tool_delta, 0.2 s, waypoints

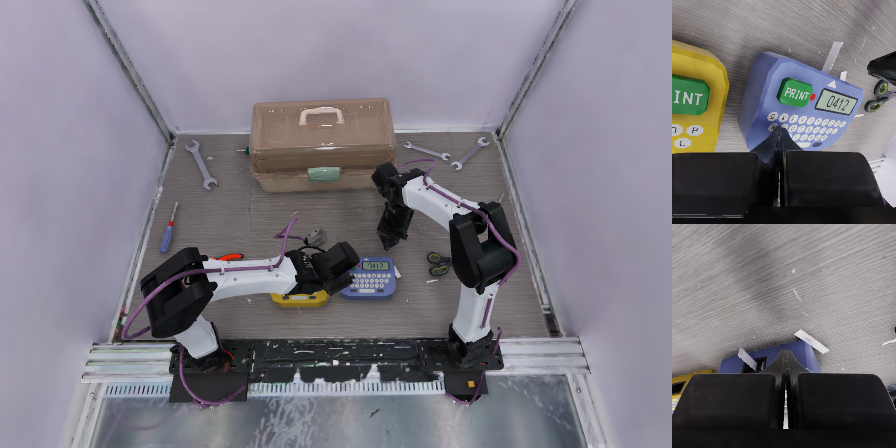R 132 917 461, 0 100 4, 92 1 -39, 0. L 20 913 358, 29 82 49, 81 -48 33, 0. Camera 972, -1 87 50, 100 1 0

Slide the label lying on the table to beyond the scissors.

R489513519496494501500 L495471503507499503500
